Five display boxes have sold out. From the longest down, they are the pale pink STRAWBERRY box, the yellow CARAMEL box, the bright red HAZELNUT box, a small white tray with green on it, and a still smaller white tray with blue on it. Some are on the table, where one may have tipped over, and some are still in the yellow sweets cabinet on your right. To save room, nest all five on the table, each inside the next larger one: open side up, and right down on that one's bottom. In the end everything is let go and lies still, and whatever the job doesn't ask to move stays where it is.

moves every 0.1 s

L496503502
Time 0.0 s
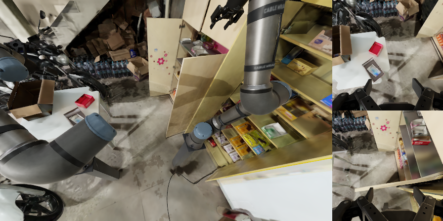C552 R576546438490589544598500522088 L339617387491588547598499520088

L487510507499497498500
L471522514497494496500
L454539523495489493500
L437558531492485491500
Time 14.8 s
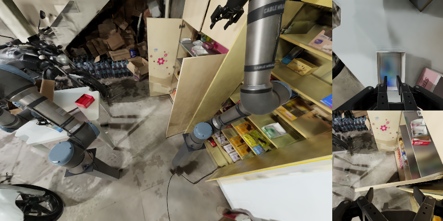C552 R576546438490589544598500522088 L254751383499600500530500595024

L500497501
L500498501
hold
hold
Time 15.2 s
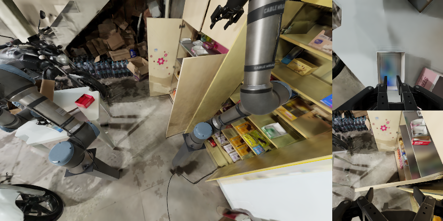C552 R576546438490589544598500522088 L254750384499600500530500595024

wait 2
L508498506500501499500
L531492523499504496500
L567482544499509492500
L611470565497515487500
L599473556497513489500
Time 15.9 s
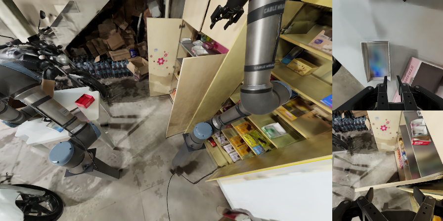C552 R576546438490589544598500522088 L267747393504600499536499593024

L633465560495517486500
L603473542496513489500
L637464542494517486500
L607472529495513489500
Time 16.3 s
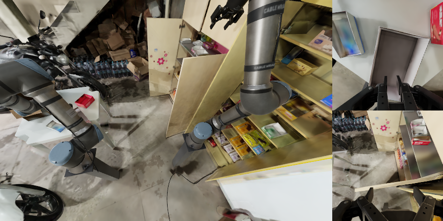C552 R576546438490589544598500522088 L296739405514599494548498588024

L641463525493517487500
L610471516494513490500
L639463507491516488500
L606471502493512491500
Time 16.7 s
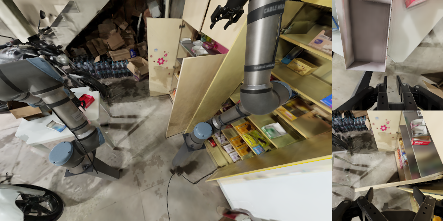C552 R576546438490589544598500522088 L326731410522596486558498581024

L627464492490515490500
L633461481489516490500
L607469481491513492500
L600470476491513493500
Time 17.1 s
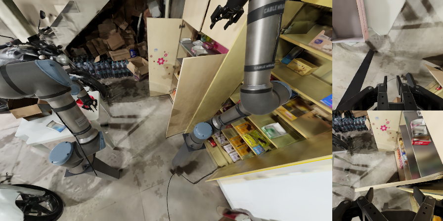C552 R576546438490589544598500522088 L355722407527593476567500574024

L576477478493510495500
L553484483495507496500
L533490489497504498500
L518495493498502499500
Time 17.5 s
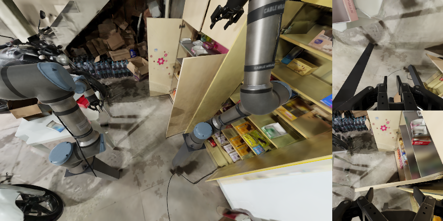C552 R576546438490589544598500522088 L369718403529591469572501569024

L508498496
L504499498
L502500499
hold
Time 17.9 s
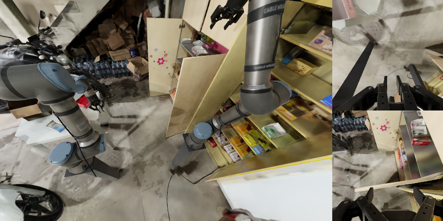C552 R576546438490589544598500522088 L371717402529590469573501569024

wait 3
R501500499
R505500497501498500500
R511500492502497499500
R518500487503494499500
R525500481505492498500
R531501475506490497500
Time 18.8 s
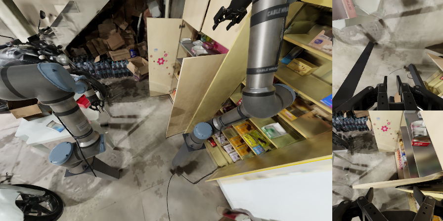C552 R580546436489588545596498526088 L371717402529591469573501569024

R537502468508488496500
R541504462509486494500
R544506456511484493500
R545509450513482491500
